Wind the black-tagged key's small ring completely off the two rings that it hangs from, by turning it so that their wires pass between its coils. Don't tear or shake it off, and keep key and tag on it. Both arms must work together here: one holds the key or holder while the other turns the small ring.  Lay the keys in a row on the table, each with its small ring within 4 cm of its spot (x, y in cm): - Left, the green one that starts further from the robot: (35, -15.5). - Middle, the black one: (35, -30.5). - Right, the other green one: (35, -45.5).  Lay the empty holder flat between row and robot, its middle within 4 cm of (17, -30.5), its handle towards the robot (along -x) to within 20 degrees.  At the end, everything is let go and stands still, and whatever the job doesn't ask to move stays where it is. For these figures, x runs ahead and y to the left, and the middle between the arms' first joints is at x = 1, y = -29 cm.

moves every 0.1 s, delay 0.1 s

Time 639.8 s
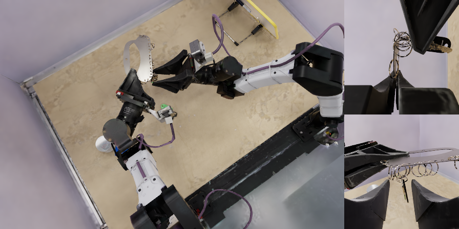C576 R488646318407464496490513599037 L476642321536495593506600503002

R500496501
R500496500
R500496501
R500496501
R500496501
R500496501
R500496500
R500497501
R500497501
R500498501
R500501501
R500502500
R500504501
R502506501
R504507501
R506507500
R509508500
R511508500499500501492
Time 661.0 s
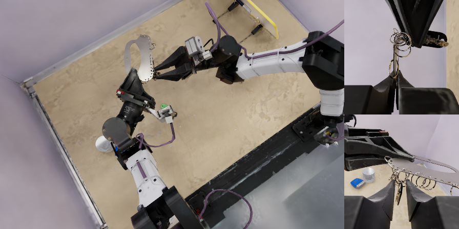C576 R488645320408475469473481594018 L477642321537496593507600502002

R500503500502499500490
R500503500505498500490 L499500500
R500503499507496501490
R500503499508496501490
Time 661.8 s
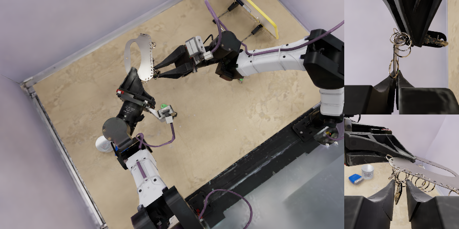C576 R488644320410478462469472591018 L477641321537495593506600503002

R499507497510495503490 L496505499
R498507497510495503490 L496506499
R498509497510495503490 L496507500
R498510497509494503490 L496508499
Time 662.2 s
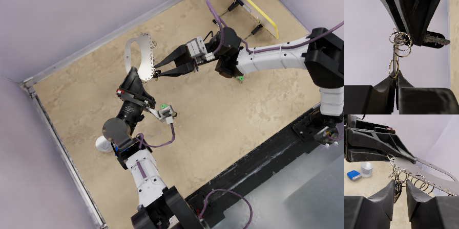C576 R489643320412479458466465587018 L477640321538494592505600504002

R498510497509494503490 L495509499498499498499
R498511497509494503490 L495510499497499498499
R497511497509495503490 L495509499498499498499
R497511497509495503490 L496508499
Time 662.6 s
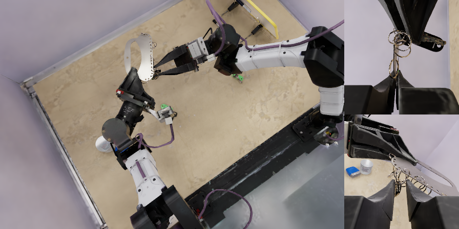C576 R489642320415480451463456582018 L477641321539494592505600504002

R497512496507496502490 L497507499
R497513496504496501490 L498506500
R497513496503497501490 L498505500
R497512496502497500490 L498505499
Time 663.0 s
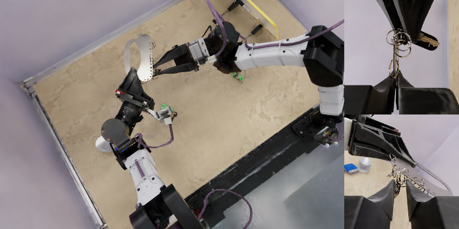C576 R489642320416481449462451579018 L477641321539494592505600504002

R498512496 L499504499
R498511496 L499504499
R498511496 L499503499
R499509496 L500503500
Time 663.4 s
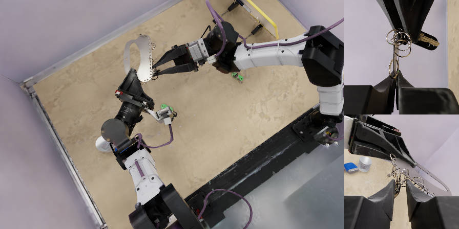C576 R488643320417482447462450578018 L476642321538495592506600504002

R499507497
R500504497 L500498500
R500504497 L500497500
R500504497 L500497500
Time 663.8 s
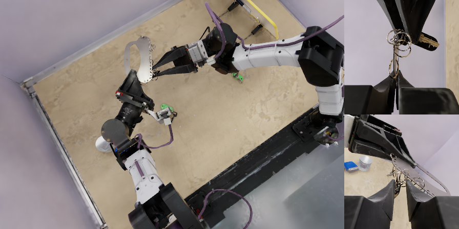C576 R488644320418482446462449577018 L476643321538495592507600502002

R500504498 L500497500
R500504498 L500497500
R500504498 L500497500
R500503498 L500497500
R500503498 L500497500
R500503498 L500497500
R500503498 L500497500
R500503498 L500497500
R500503498 L500497500
R500503498 L500497500
R500503498 L499497500
R500503498 L499497500
R500502498 L499497500
R500503498499500499490 L499497500
R500502499500501500490 L499497501
R500502499 L499497501
R500502499 L499497501
R500502499 L498496501
R500502499501502500490 L498496501
L498496502
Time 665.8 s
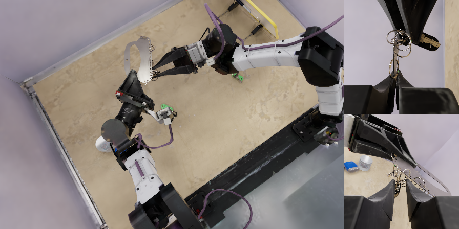C576 R488645320417482447462449577018 L476643321538496592507600502002

L498495502
R501497500501502501490 L498494502
R501497500 L498493502
R501497500501502501490 L498493502
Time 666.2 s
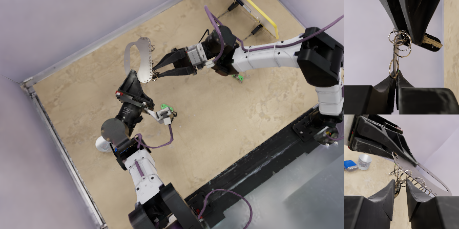C576 R488646320417482448463448577018 L476644321538496592508600501002

R501496500 L498492502
R501495500 L498491502502500502499
R502495500501501501490 L498490503503500503499
R502496500 L498492502502500502499
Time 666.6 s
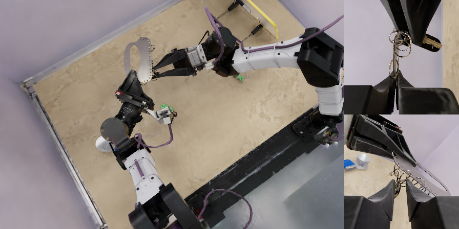C576 R488646320416482449465447577018 L476644321538497593508600500002

R502498498 L498494501
R501500498 L498496500
R501501498 L497497500
R501501498 L497497500
R501501498 L497497500
R501501498 L497497500
R501501498 L497498500
R501502498 L498498500
R501502498 L498499500
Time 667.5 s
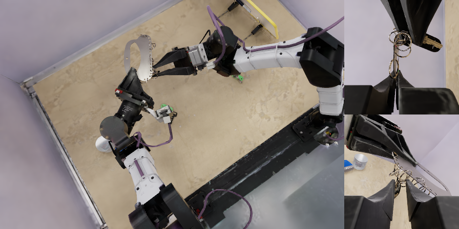C576 R488645320415481451467446578018 L476642322539496592507600501002

R501502498 L498499500
R501502498 L498499500
R501502498 L498499500
R500501498 L498499500
R500501498 L498499500
R500501498 L498499500
R500501498 L498499500
R500501498500498499490 L498499500
R500501498499498498490 L498499500
R500501498498498497490 L497499501
R500501498498497496490 L497498501
R500501498497497495490 L497498502
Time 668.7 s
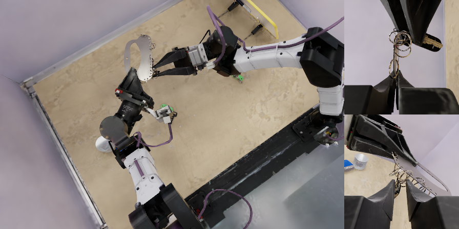C576 R488645320415482451467447578018 L476642322539496592507600501002

R500501498497496495490 L497498502
R500501498496496495490 L497498502
R501502498496496494490 L497498502
R501502498496496494490 L497499502
